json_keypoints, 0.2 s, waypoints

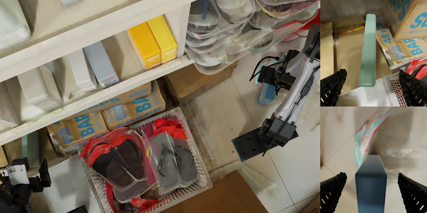R 195 -581 91, 16 -12 -98, -65 -76 -1, 94. L 227 368 384, 73 -28 -63, -32 -95 4, 93. Camera 56 -10 1558, 15 -6 -99, -40 -92 0
{"right": {"points": [176.7, -566.7, 208.4, 232.2, -537.4, 91.3, 158.6, -624.6, 90.1]}, "left": {"points": [139.9, 400.8, 458.8, 209.1, 314.1, 385.9, 245.6, 421.3, 381.3]}}

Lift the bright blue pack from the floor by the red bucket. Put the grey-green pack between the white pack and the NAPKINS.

{"right": {"points": [177.2, -568.1, 207.6, 231.1, -539.3, 90.6, 162.0, -625.0, 89.5]}, "left": {"points": [144.0, 402.3, 461.8, 217.8, 319.5, 390.2, 252.4, 423.7, 389.6]}}
